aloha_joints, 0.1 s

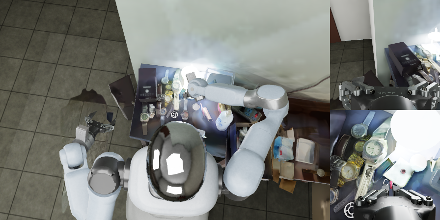R joints 16 62 -85 86 124 -28 40, 494 -78 207, 22 9 -97, 37 -93 0, 8. L joints 109 -80 -73 -135 -13 35 44, 296 334 400, 77 -21 -61, -26 -97 0, 103. Camera -46 21 1590, 31 2 -95, 7 -100 0
[1.911, -1.394, -1.274, -2.351, -0.223, 0.603, 0.776, 1.00, 0.278, 1.077, -1.481, 1.495, 2.170, -0.494, 0.704, 0.08]

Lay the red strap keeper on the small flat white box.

[1.911, -1.394, -1.274, -2.351, -0.223, 0.603, 0.776, 1.00, 0.252, 1.095, -1.486, 1.398, 2.137, -0.496, 0.641, 0.00]
